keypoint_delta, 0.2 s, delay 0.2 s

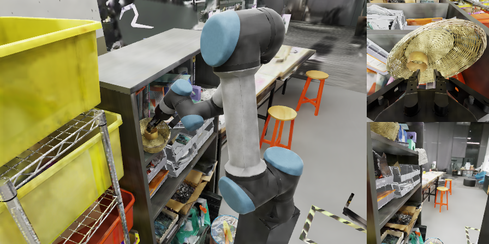R -147 632 933, -50 82 28, -49 0 -87, 32. Camera 721, 0 54 84, 100 0 0

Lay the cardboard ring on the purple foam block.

R487521507497501496501501504
